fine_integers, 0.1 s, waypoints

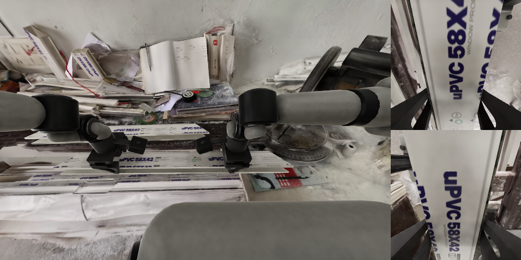R 318 -49 57, 0 0 -100, 100 0 0, 59. L 319 307 59, 0 0 -100, -100 0 0, 58. Base. Camera 63 61 468, 70 0 -72, -1 -100 -1
31832,-4934,5715,-22161,-22180,11,5881,31869,30671,5889,22158,-22221,33,5834,0,0,0

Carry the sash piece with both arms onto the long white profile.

31865,-4945,5748,-22144,-22168,40,1825,31869,30619,5982,22151,-22207,13,1783,215,2381,224
